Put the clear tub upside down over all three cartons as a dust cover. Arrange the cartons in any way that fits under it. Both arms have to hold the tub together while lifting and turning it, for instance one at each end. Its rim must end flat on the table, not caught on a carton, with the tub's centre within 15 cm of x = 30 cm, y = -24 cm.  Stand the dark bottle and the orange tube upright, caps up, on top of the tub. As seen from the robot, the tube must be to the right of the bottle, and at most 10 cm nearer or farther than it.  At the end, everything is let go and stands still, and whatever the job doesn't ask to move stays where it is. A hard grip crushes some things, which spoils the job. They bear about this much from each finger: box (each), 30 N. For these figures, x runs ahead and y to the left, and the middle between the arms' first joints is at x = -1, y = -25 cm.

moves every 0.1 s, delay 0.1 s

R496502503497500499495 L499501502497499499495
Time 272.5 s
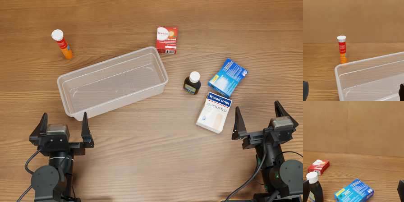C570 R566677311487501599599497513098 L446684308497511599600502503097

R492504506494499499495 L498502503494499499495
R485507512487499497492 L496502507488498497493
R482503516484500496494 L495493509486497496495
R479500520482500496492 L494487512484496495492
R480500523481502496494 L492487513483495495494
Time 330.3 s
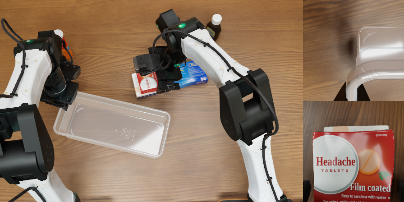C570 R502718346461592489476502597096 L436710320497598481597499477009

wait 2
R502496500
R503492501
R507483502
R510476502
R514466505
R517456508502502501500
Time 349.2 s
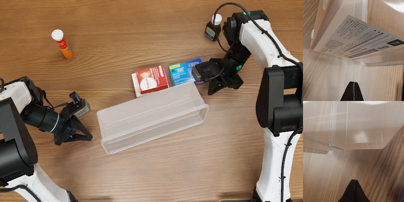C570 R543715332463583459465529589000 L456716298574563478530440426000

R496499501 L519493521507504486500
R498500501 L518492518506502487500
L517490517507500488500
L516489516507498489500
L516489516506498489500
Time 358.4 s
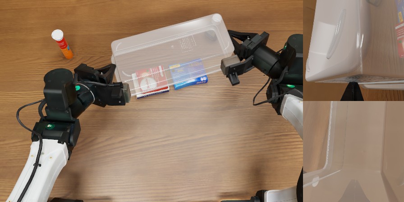C570 R550673360434518573487402513000 L475677338549539578512586450000

R493515496495494504500 L507508503499503502500
R493513496496494503500 L507507503499503502500
R493513496496494503500 L507507502499503501500
R493513496496494503500 L507506503499503501500
R493513496496494503500 L507506502499503501500
R493513496496494503500 L507506502499503501500
R493513496496494503500 L507506502499503501500
R493513496496494503500 L507506502499503501500
R493513496496494503500 L507506502499503501500
R493513496496494502500 L507506502499503501500
R493513496496494502500 L507506502499503501500
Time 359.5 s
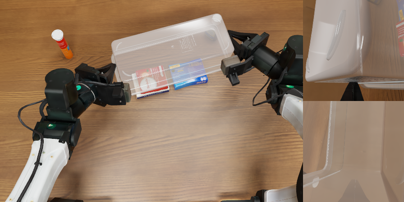C570 R550673360434518573488402513000 L475677338549539578511586450000

R493512496496494502500 L507506502499503501500
R492515496495494502500 L508509503499503501500
R491518497495494502500 L508511504498503501500
R491526498494495502500 L508520505497503500500
R491534498493495502500 L508527506496504500500
R491541498492495501500 L507533505495504500500
R490543498492495501500 L507534504495504499500
R490545497494495501500 L507536503496504499500
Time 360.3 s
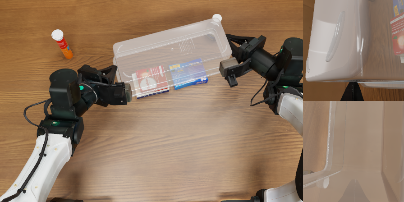C570 R550681361434522572488402518000 L475686340548542577511584447000

R490547496496495501500 L507539502497504499500
R489551495495494501500 L506542500497504499500
R489553494495494501500 L506544499497504499500
R489552493495494501500 L506543498497504500500
R489552492495494501500 L506543498497504500500
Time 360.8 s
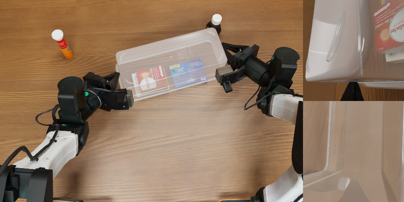C570 R551696362435522573488402518000 L476700341549542577511584447000

R489539492496494501500 L506530498497504500500
R489537492496494501500 L505528498498504500500
R489533492497494501500 L505523500500504500500
R488532492496494501500 L505523499498504500500
R488532491496494501500 L505522498498504500500
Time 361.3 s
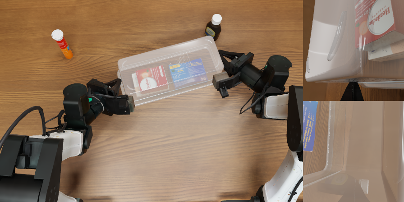C570 R551706362435522572488403519000 L476710340549543575511583445000

R489528491497494501500 L505518500499503500500
R489528491496494501500 L504518500499503500500
R488527490496494501500 L504517499499503500500
R488524491497494501500 L505514499499503500500
R490517491496494501500 L503507499499503500500
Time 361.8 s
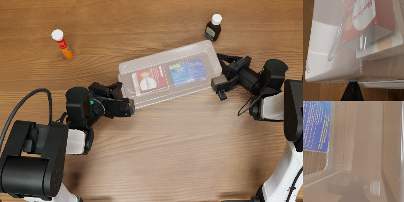C570 R551710362435522572488402519000 L476715340550543575511583446000

R491510491496494501500 L502500499499503500500
R491508492497494501500 L502498499500503500500
R491505493499494500500 L502497501501503500500
R492504493499494500500 L502496502502503500500
R492503494499495500500 L502496502502502500500
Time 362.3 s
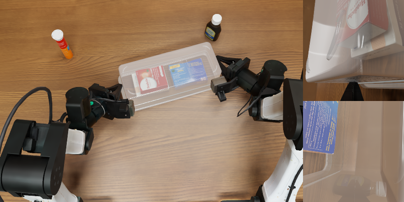C570 R550712361434524571488403522000 L476716339550544574511582444000

R492502494500495501500 L503496502
R492502494500495501500 L503497502
R492503494500495501500 L503497502
R492502495500495501500 L503497502
R492503495500495501500 L503496502
R493503495500495501500 L503497502
R493503495500495501500 L503497502
R493503495500496501500 L503497502
R493503495500496501500 L503497502
R493503495499496501500 L503497502
R493503495499496501500 L504497502
R493503495500496501500 L504497502
R496502498500497501500 L501498502
R499501501500498500500 L498499503501501500500
R501501504500499500500 L496500504
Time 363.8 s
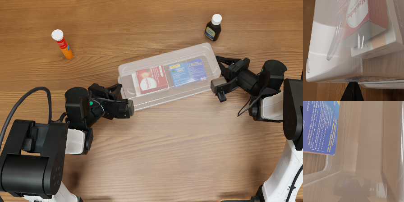C570 R550712361434524571488403522000 L475716339550544574511582444000

R505500508500500500500 L494501504500500500500
R510499510500501500514 L491501503500500500514
R515499511500502499505 L488501503500499500505
R520499512497505500505 L476496504497497499505
R526499514493510501500 L464493505494495499500
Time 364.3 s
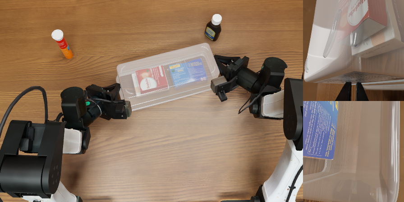C570 R548712360429525566488404524003 L474716338554545571511580441004

R528493518491514502508 L454484511493493498512
R530489522489519502506 L446478518493490499509
R530487525489521501500 L446479519492490499505
R532489527489523500506 L446479520492490499508
R532491528488524499506 L445480519491490500508
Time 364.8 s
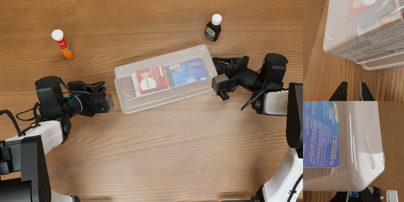C570 R548711359429532562496409542013 L461710339557552564520566428019

R532493528488524499500 L445481518491489500500
R533492529488525499506 L444480520491489501508
R533491529487526499506 L444481520489489500508
R533491527488525498500 L449488519490490501500
R534489530487526498507 L449494519487489500508
